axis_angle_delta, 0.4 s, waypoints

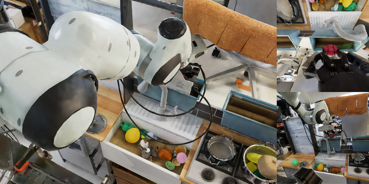R 805 -155 212, 43 -1 -90, -4 100 -3, 53. Camera 150 -336 921, 56 31 -77, 48 -88 0

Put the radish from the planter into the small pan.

position: -0.5 -1.8 0.2; rotation: 0.76 -0.13 0.64 0.2; gripper: 1.2
